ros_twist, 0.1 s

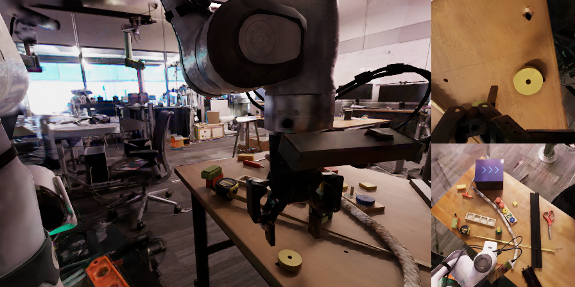R 346 -154 48, 1 -1 -100, -87 50 -1, 65. Camera 69 -308 265, 62 75 -22, 77 -64 -3

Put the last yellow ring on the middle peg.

twist: {linear: {x: -0.006, y: -0.002, z: -0.070}, angular: {x: 0.00, y: 0.00, z: 0.00}}
gripper: {position: 0.064}
